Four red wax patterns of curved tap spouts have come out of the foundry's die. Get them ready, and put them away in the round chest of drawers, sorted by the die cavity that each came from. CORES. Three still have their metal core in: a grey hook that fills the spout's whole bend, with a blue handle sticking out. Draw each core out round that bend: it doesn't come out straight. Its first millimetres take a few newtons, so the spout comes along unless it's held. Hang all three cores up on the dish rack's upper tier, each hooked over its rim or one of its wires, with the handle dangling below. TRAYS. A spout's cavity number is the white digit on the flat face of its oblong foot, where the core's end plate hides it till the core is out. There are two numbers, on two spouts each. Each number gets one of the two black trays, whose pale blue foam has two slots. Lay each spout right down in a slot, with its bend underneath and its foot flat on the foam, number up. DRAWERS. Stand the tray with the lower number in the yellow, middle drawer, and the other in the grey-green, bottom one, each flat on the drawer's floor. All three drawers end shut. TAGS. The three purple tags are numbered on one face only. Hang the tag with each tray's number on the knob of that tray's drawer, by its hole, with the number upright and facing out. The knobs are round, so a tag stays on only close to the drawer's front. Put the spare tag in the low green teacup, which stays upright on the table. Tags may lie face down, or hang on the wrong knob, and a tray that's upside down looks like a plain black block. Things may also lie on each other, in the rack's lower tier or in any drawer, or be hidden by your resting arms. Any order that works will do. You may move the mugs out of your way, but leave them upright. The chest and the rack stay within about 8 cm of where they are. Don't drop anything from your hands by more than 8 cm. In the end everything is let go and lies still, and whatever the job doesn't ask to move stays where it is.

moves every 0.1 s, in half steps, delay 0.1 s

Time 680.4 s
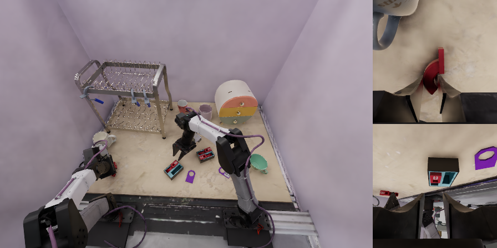C552 R488683339474595480574506433033 L396699326483586548592497539025

R520466523534460525500 L500484500500500500489
R514458521534456528500 L500466500500500500489
R506456515536454529516 L500448500
R503456512534454531516 L499432502
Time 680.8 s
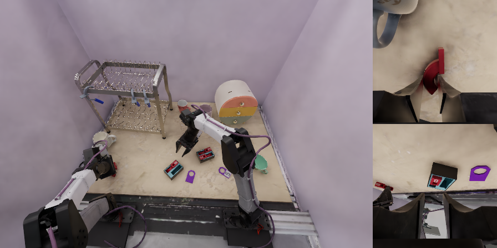C552 R491680343469594487582520446035 L396699326483587547592497539025

R498456506533456532512 L525434516508502499490
R492454504533458532500 L553448522512502497490
R490460503527466528500 L557468518511502496490
R487462500527468528500 L568472523516498492490
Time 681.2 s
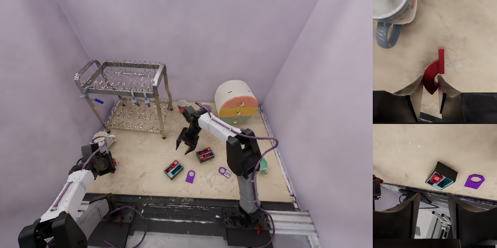C552 R492677345461592493587535466049 L399691328484584552593496536024

R486464499525468526500 L568474526520492490490
R487466498524470525500 L568474526522492491490
R483460500524470528500 L578478529526492489490
R481460498526470529500 L576484529528488489490
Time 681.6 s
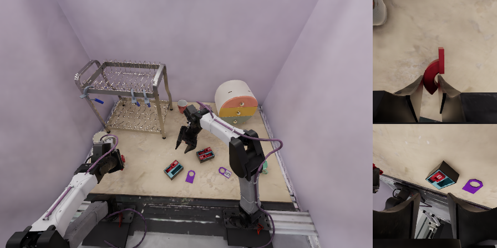C552 R491674345454589496587544480049 L411688331489580559594490532024

R482462497526470529500 L574488531528488489490
R481462496527470530500 L578486533532488487490
R478462496527468530500 L576482535535486486490
R477462498528470529500 L575482534535486486490
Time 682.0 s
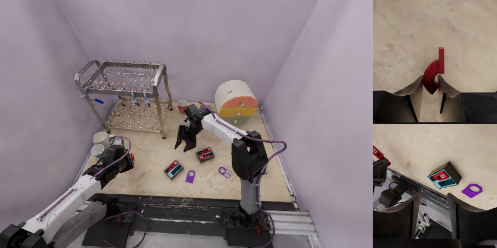C552 R490672345446584498584554497049 L425688334493573568594483528024

R474462498528470529500 L578480529536486485490
R475464496530468530500 L580474527540484483490
R475464496528470529500 L576472525540486483490
R474466495528468529500 L576464522543484480490
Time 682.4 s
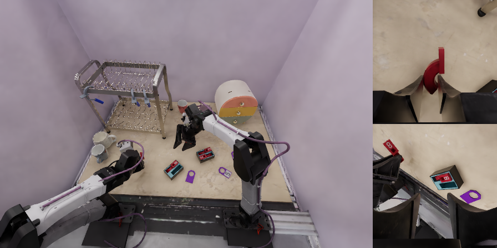C552 R488670346440580500579560510049 L437688335497565576594476524024

R471466496530466530500 L577458520544484478490
R472468494527468530500 L572456517543484480490
R470468493529466532500 L573454512541486478490
R469466492529466532500 L570452510541484478490
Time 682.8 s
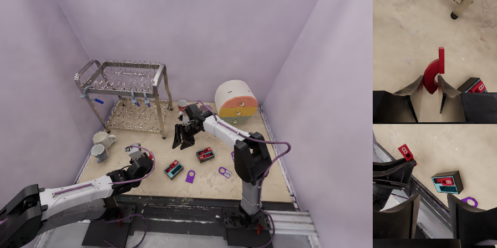C552 R486669346433575499572565525049 L450686335501552585593467519024

R470466493530468530500 L568452509540486477490
R470466490530468530500 L564452505537486478490
R470468487528470529500 L555448506534486478490
R471468486525470526500 L551446506531488478490
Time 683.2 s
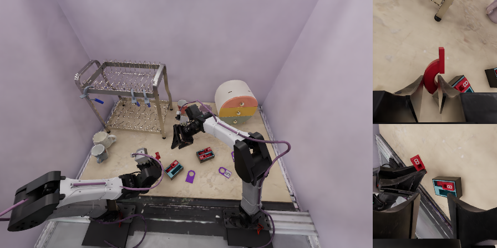C552 R484669346428569498563567538049 L459685334502540591591461515024

R471468486524472525500 L545448506528490479490
R472468484520476523500 L539452504524490481490
R476470485517480520500 L528460506518492483490
R473472482520476523500 L521464506512492487490
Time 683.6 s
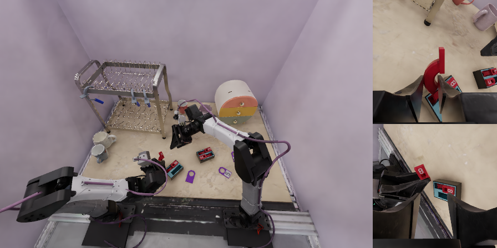C552 R482668347424565497556568548049 L465682333503531595589455512024

R470472483524470528500 L514468508510492490490
R469472484526470529500 L514472505509494492490
R468472483529466532500 L512476504508496493490
R466472482530464533500 L513480502505496494490
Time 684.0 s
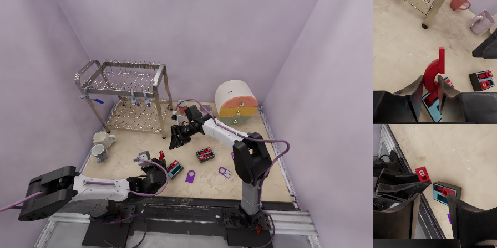C552 R480668346420560495547567557049 L465680334501528596587453513024

R469474482527466530500 L510482503504498495490
R473474482522472524500 L508488503
R478478483516480519500
R482482484511484516500 L497504498
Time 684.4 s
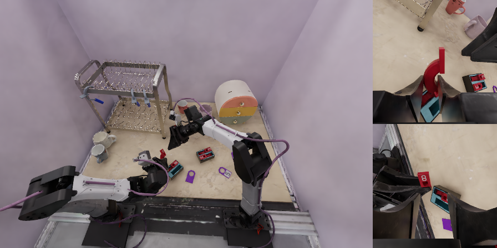C552 R478666346416554493535564568049 L467677334501526597585449513024

R485484484508488513500 L497504498
R486486482506488512500 L497504498
R488486483504488511500 L497504498
R488484486504490511500 L498504499
